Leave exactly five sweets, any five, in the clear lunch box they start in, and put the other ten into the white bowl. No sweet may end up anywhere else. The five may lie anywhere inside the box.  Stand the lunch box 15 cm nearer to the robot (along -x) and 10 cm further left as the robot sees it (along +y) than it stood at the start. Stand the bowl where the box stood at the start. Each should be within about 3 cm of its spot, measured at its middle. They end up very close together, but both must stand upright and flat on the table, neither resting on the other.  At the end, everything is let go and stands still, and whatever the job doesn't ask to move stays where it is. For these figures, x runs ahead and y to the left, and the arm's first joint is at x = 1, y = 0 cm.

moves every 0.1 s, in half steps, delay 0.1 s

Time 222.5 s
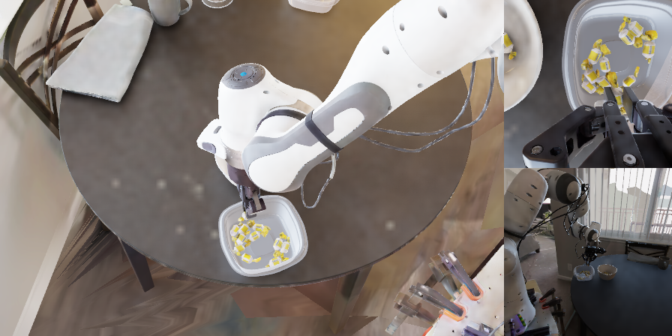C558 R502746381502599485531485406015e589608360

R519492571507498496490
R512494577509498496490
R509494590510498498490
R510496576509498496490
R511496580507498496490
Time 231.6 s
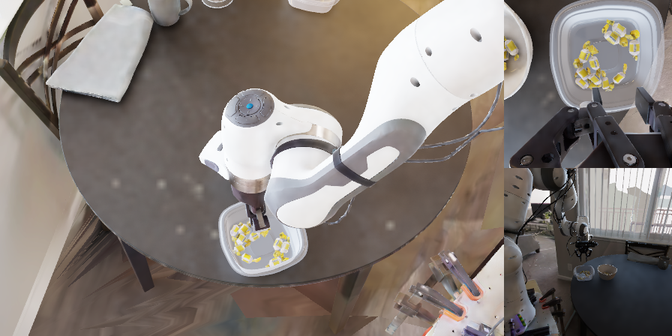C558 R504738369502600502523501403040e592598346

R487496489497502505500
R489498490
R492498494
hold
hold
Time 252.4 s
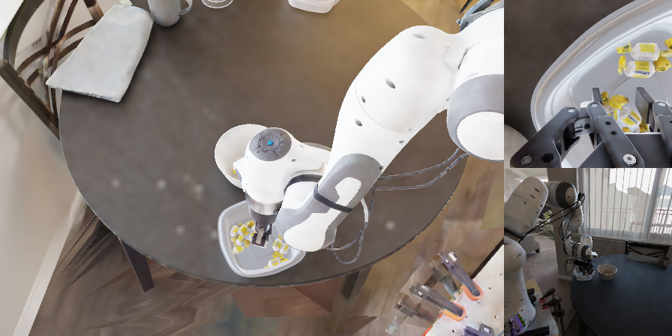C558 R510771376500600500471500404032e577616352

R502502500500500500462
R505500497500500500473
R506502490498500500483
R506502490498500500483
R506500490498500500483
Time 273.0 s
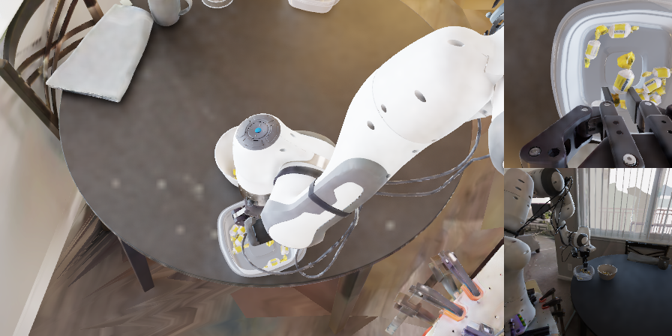C558 R510750376505600503404506472020e581605339

R504452583498526500490
R499478591498526500490
R493488592498524500490
R489494593498522500490
R486496594498522499490
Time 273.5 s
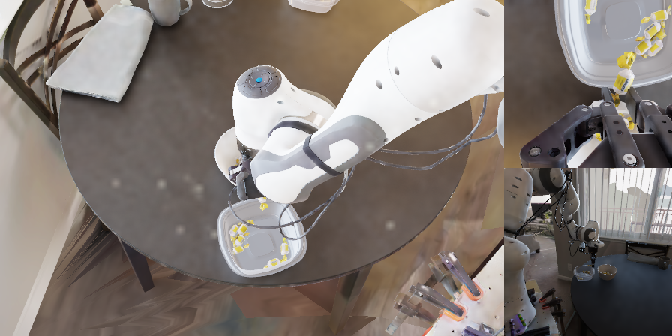C558 R509745393503600502401503485020e583604343

R484494596496520499490
R482494597496520501490
R481494599496520501490
R481496601496518501490
R481498599496518501490
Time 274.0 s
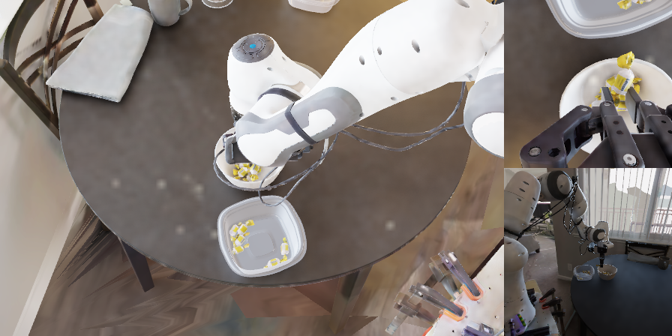C558 R505745410502600501400502498020e580611350

R485522584496520501490
R489542566496522501490
R491554549498522500490
R493540532498518500490
R493532522500514500490
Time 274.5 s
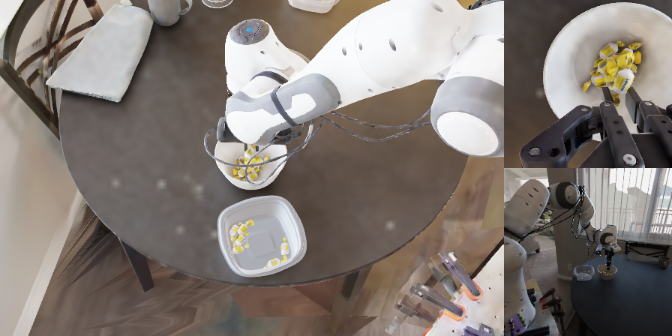C558 R503754421501600500400501508020e576620356

R494524518500510502490
R497518515500508502490
R499516515500508502490
R499512513500508502490
R499508513500508502490
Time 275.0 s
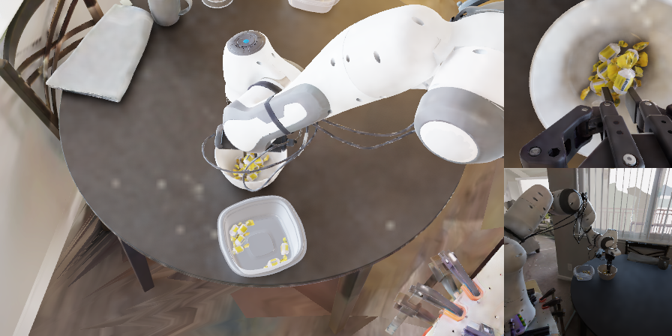C558 R503761421502600499400502509020e573626358

R497506513501506504490
R497506513501506504490
R499506513501506504490
R498500511500506502490
R498496511500506502490
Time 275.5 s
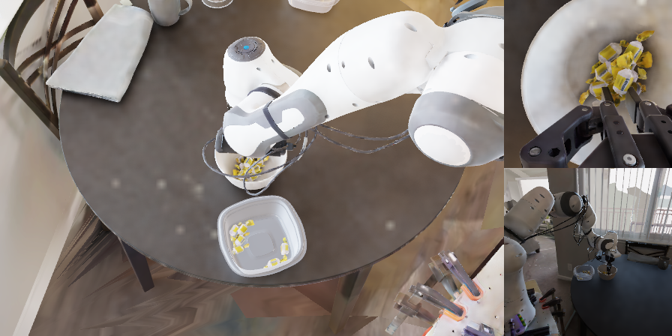C558 R503763422502600500400502509019e573627358

R498492511500506502490
R500490508499506502490
R500490508499506502490
R500490508499506502490
R499490506499506502490
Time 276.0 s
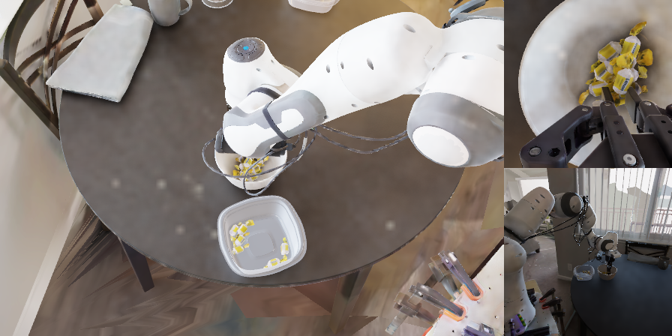C558 R503763423501600500400501510019e573628359

R501492504
R500492500
R501494498
R501494498
R503494497
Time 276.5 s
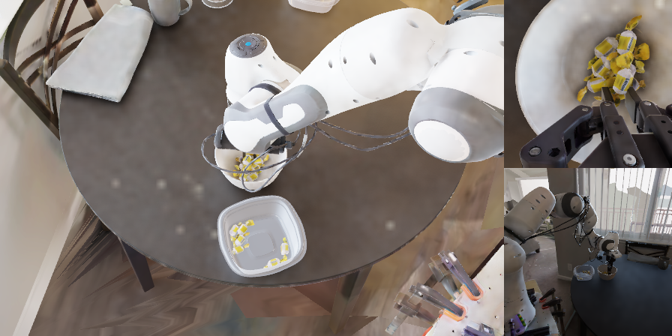C558 R502763423500600499401500512019e573628360

R504494499
R504494499
R506496499
R506496499
R506498499
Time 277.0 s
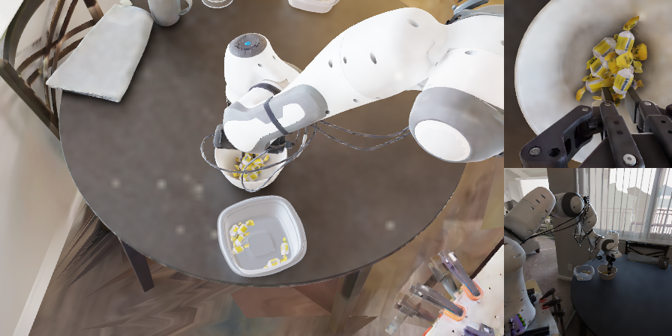C558 R502762423500600499401500512019e573628360

R507500496
R507500496
R505500497
R503500497
hold
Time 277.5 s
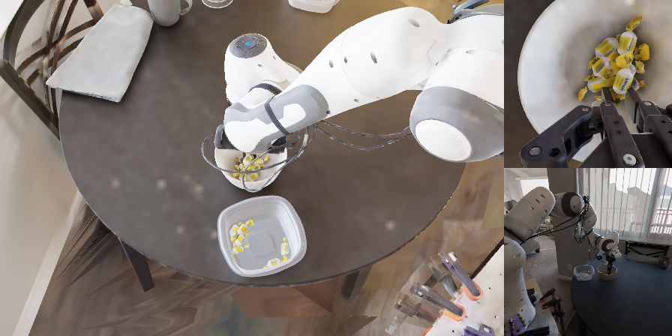C558 R502762423500600499401500512019e574627360

hold
hold
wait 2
R500500500500500500514
R500500500500500500514
R500500500500500500514
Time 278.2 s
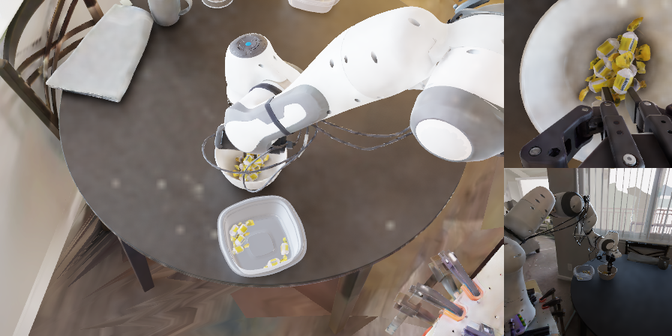C558 R503762423500600499401500512030e574627360

R500500500500500500507
hold
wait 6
R500472500500502500500
R500446500500504500500
R503408487500518500500
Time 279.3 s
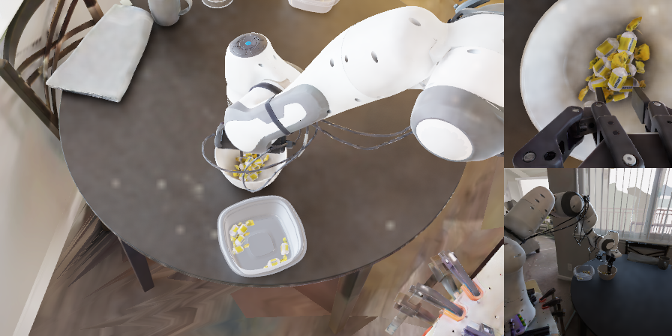C558 R502760423500600499401500512033e575625358

R506382472502530500500
R514396445501532498500
R518420422501528498500
R523448406501526498500
R522474431501518498500
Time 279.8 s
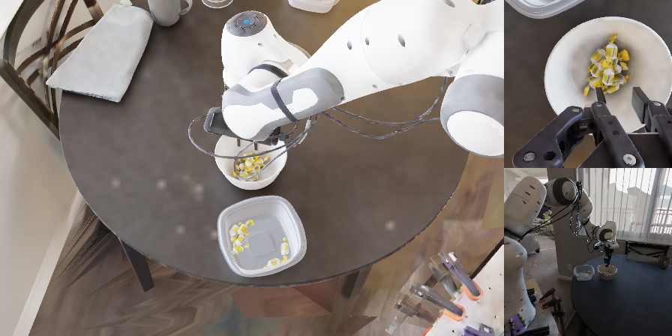C558 R502743412501600499405501531033e579613351

R521482435502518500500
R520482436502520501500
R518478428505524503500
R512480446505518503500
R510478440505518503500
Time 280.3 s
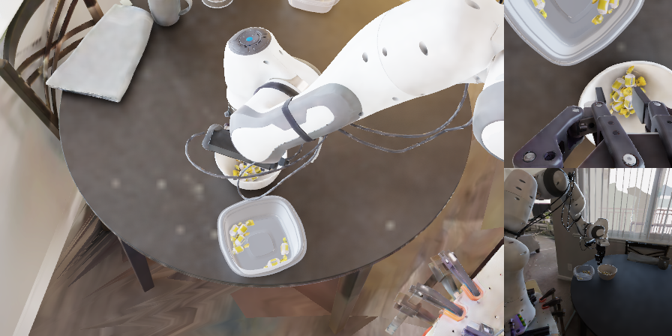C558 R506739398502600498409503542033e582605343

R509476436505522505500
R510474432505522505500
R508478447505518505500
R508480455505516505500
R506482466505514505500
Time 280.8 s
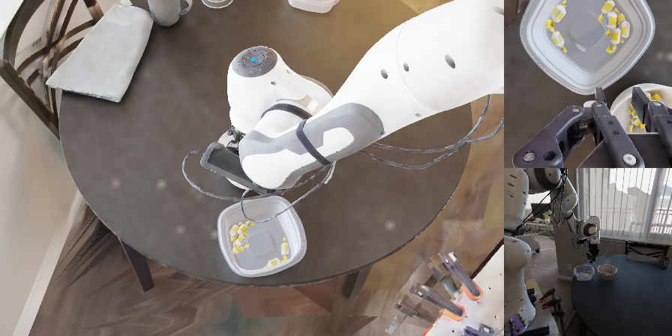C558 R507736386502600498414503551033e586600337

R506484472505514503500
R503486477505512503500
R500488482505510505500
R497490486505508505500
R496490491505506505500
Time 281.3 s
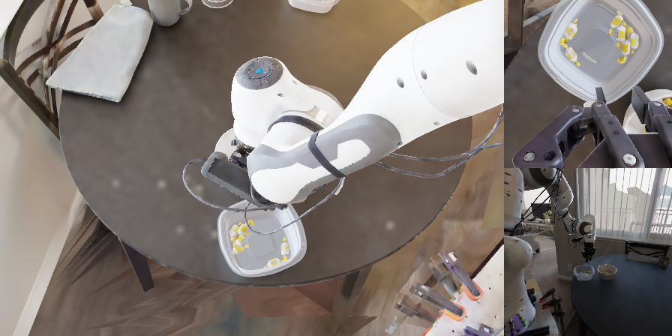C558 R509734378502600498418503557033e589597334

R496492493505506505500
R495492495505506505500
R495492495505506505500
R494492499505504505500
R493494506505502505500
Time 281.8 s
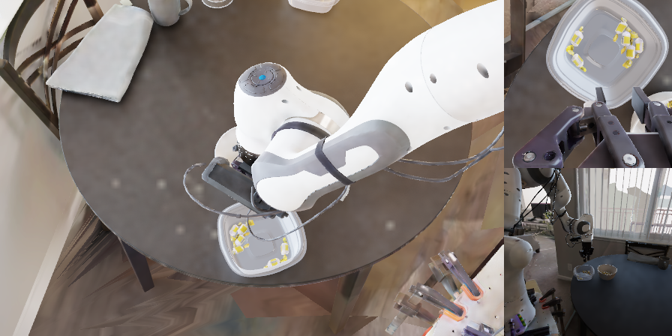C558 R510733375502600498420503559033e590595333

R492496510505502505500
R491496513505502505500
R489498513505502503500
R489498513505500503500
R490498509
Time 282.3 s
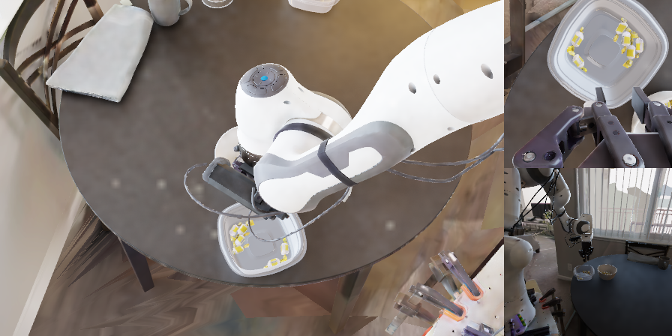C558 R510733376501600499420502560033e590595332

R491500506
R495502503
R497502503
R499502502
R499502502
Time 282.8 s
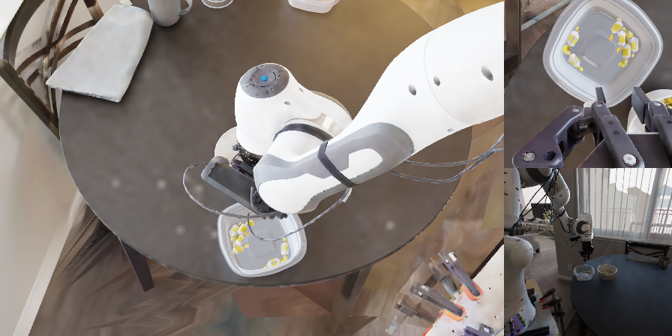C558 R509733376501600500420501560033e590595332

R499502502
R498504500
R498504500
R498502500
R496502501
R496502501
R496502501
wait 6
R506516492497488495490
R513532485495476489490
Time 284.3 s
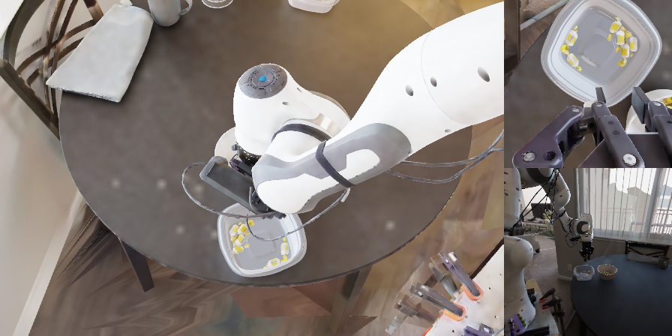C558 R509734376501600500419501558027e588596332

R517548477492462483492
R521556474491454481500
R519560477491452480500
R520560479489450478500
R520560479489450478500
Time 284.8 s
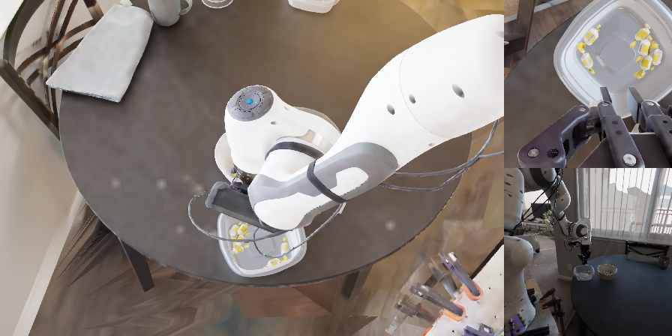C558 R513744371513599499408513536023e583601332

R520562481489450478500
R521562483487450479500
R521562485487450479500
R522566489488460484500
R520566491491472488500
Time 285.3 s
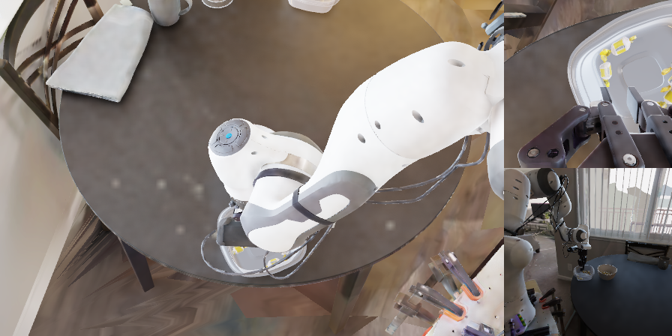C558 R516755368525597500404525511023e577607333

R516550496492482494500
R512546499493488498500
R507540502494492501500
R507536502494494501500
R504528501494494501500
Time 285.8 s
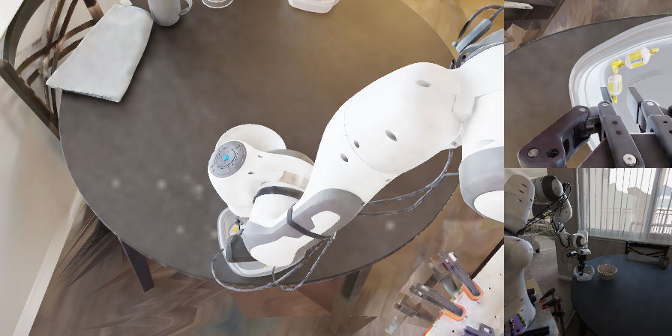C558 R520764367529596501404529506023e572613333

R502524501495494503500
R500520500495494503500
R500520500495494503500
R502520500495494503500
R502520500495496503500
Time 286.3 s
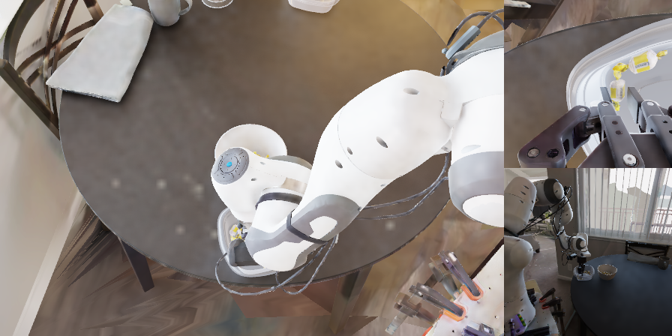C558 R520768367529596501404529506023e570615334

R504522499493496504500
R502518500492496502500
R502512500492496502500
R500506500495496503500
R500506500495496503500
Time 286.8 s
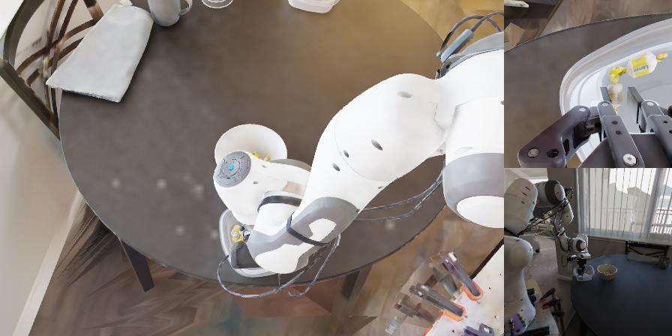C558 R521770367529596501404529505023e570616334

R500506500495496503500
R500506500495496503500
R500506500495496503500
R500506500495496503500
R500506500495498503500
R500506500
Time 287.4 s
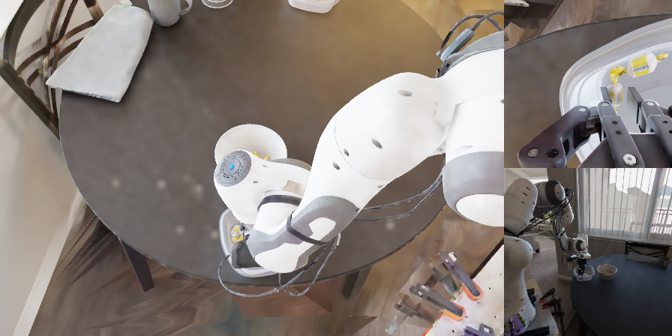C558 R521770367529596500404529504023e570616335

R500506500
R500506498
R500506498
R500506500497498503477
R500506498497498503477
R500506498496498501479
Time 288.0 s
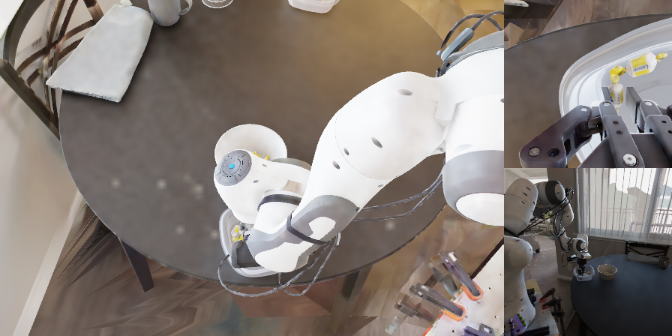C558 R521770367528596500404528504017e570616335

R501504498496498501483
R501504498496500501483
R501504498498500500483
R501504498
R501504498
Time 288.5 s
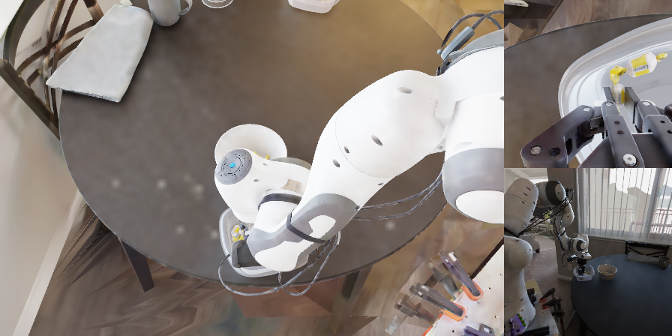C558 R521770367528596500404528503017e571615335

R501504498
R501504498
R501504498
R501504498
R501504498
R501504498
R501504498
R501504498
R501504498
R501504498
R494478499
R485450499
R473406500498500507490
R467366498498500509490
R467350524497500513490
R468350549497500515490
R483390574497500513490
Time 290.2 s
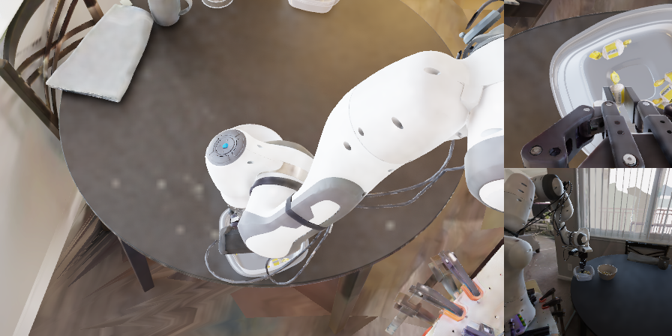C558 R511754371520598501402520503017e575610336

R495432583496500509490
R498466587496500507490
R499484558
R491492556497500505490
R481496560497500505490
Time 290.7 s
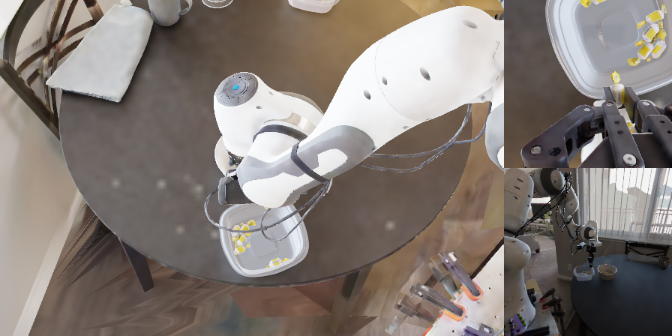C558 R510745388513599501401513504016e580606341

R475496574498500507490
R480498560498500507490
R479500567498500507490
R476500570498500507490
R470500579498498509490
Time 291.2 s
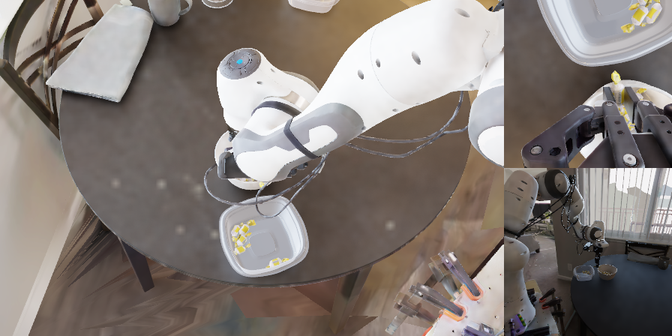C558 R507745401509600501400509504016e579609346

R476500561498498507490
R476522555496500511490
R476538545496500511490
R475548541497500513490
R477538526496498511490
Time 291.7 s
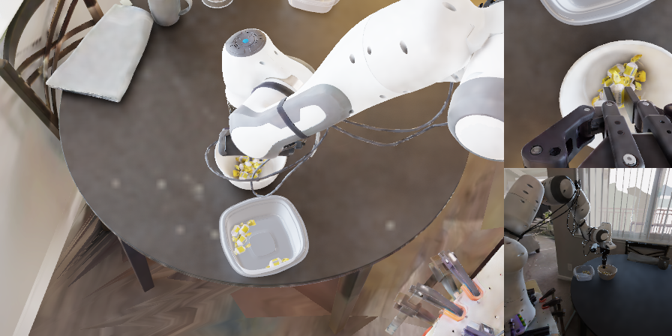C558 R505750413504600501400504504016e578614352

R480536513498498507490
R482532500
R480528494
R482526492
R485522495
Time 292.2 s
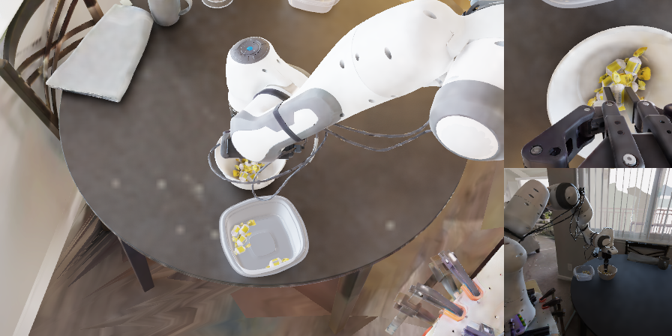C558 R505757415502600501400502503016e576620355

R487518497
R487514497
R486512495
R486512495
R486508495
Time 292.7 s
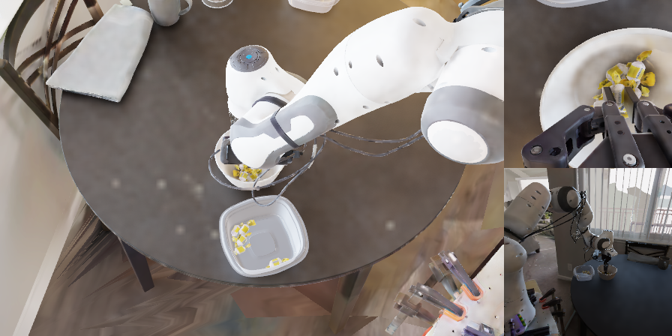C558 R504762415502600501400502503016e574623356

R487504497
R489500496
R489498496
R488496495
R488494495
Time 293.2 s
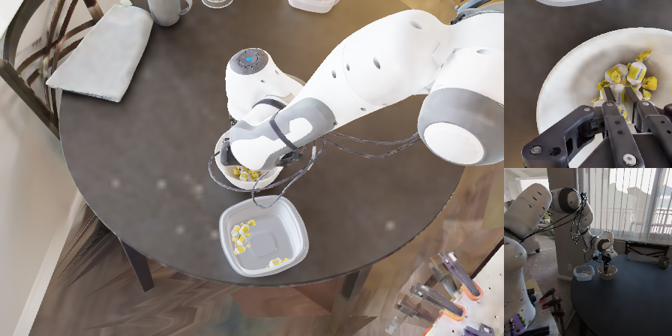C558 R504762415502600501400502503016e574623356

R491494496
R495496497
hold
hold
hold
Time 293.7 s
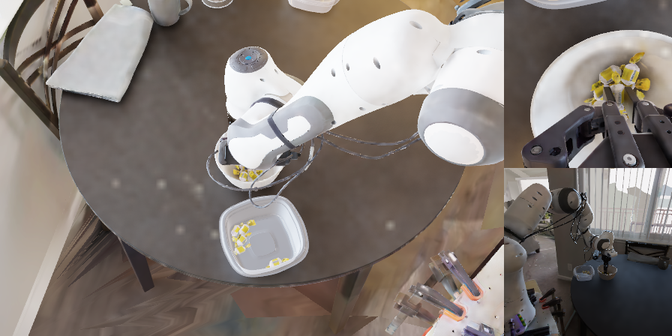C558 R503762415500600500400500503016e574623356

hold
R501498498500500500532
R501498498500500500532
R501498498500500500532
R502498500500500500523
R502498500500500500513
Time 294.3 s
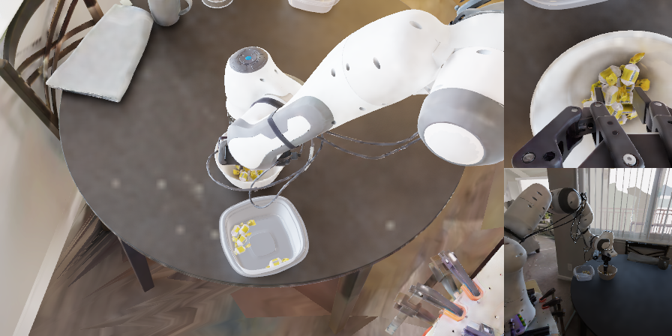C558 R503762415500600500400500503045e574623356

hold
hold
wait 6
R502472500
R501444498
R503400497
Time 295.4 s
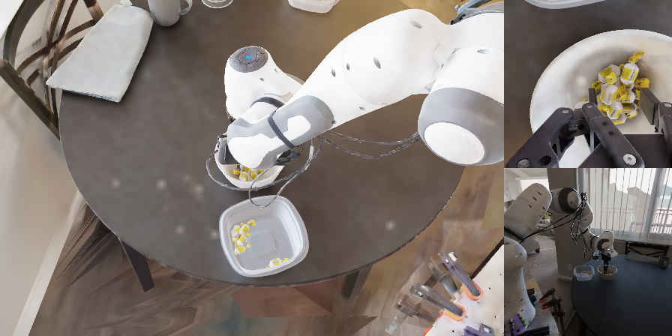C558 R502760415499600501400499503048e575621355

R509368494
R515346492
R519338493
R523340492501500494500
R525344492501500494500
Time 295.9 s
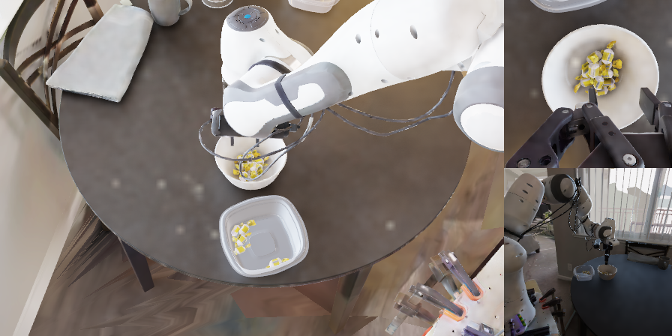C558 R500731415497600498400497504048e582609352

R525396494502500491500
R523444494504500491500
R522486497504500491500
R520508499504500491500
R517512502504500491500
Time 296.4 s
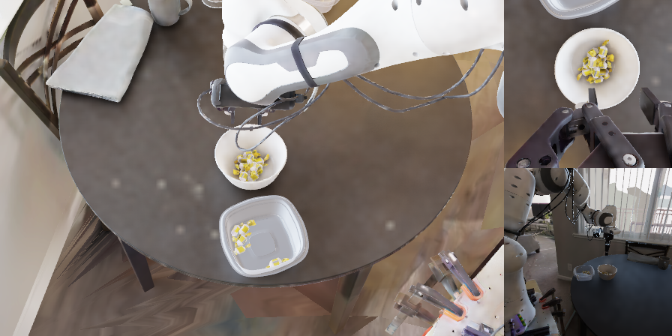C558 R501720414497600497400497503048e588602348

R514508505506500490500
R507504504504500493500
R502502501503502495500
hold
hold
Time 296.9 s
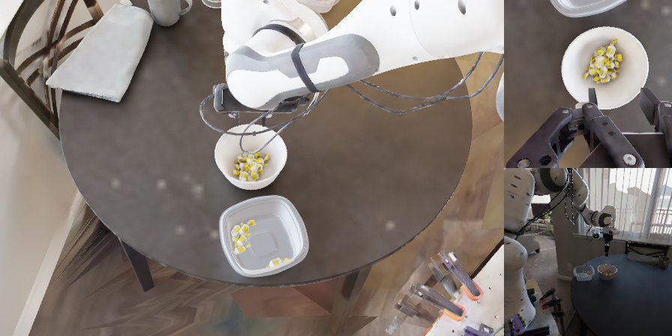C558 R503720414500600499400500502048e587602348

R499502504
R497500505
R497500503
R497500503
R496500501
R496500501
hold
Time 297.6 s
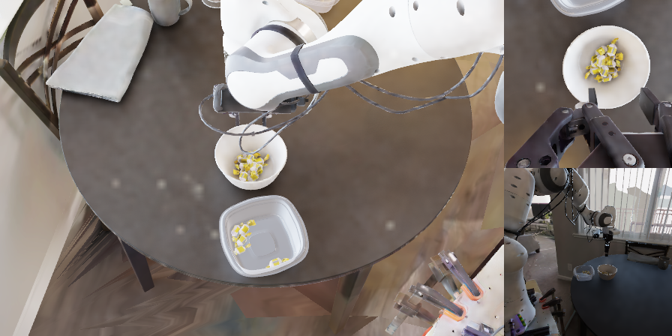C558 R503721415501600500400501503048e587603348

hold
hold
hold
hold
hold
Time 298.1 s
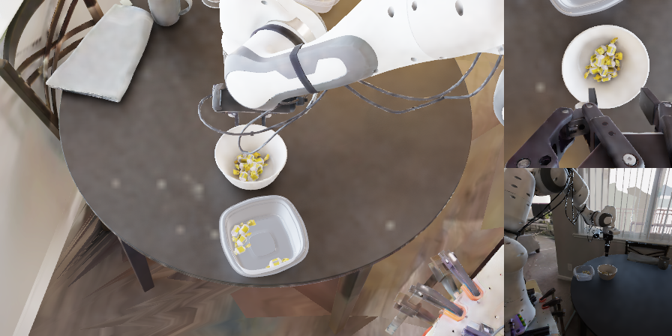C558 R503721415501600500400501503048e587603348

hold
hold
hold
hold
hold
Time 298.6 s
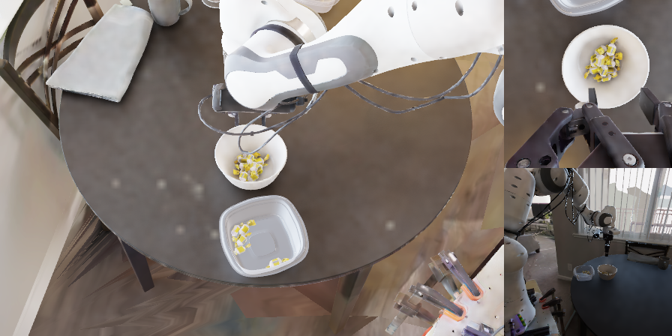C558 R503721415501600500400501503048e587603348

hold
hold
hold
hold
